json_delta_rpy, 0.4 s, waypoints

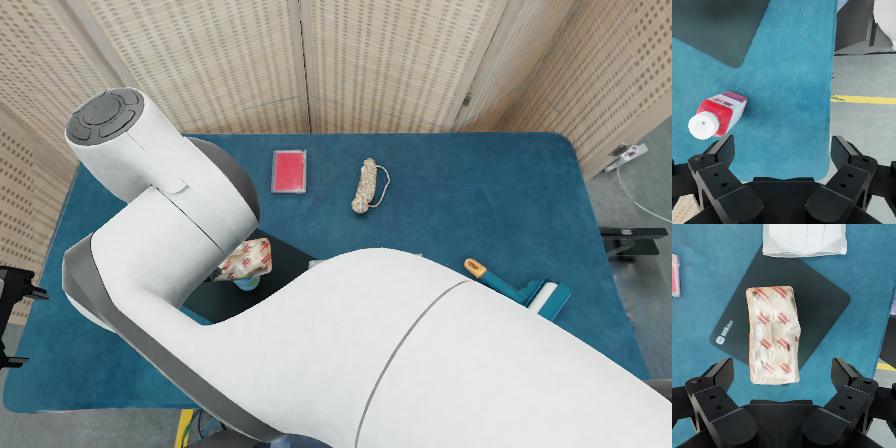R 411 209 285, 0 1 -100, -99 -12 0, 85. L 269 460 298, 0 0 -100, -100 -1 0, 85. Camera 209 5 860, 40 1 -92, 3 -100 0

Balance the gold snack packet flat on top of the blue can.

{"right": {"position": {"x": -17.1, "y": -23.7, "z": 9.7}, "rotation": {"roll": -0.3, "pitch": -0.7, "yaw": 0.7}}, "left": {"position": {"x": 0.2, "y": 0.0, "z": 0.1}}}
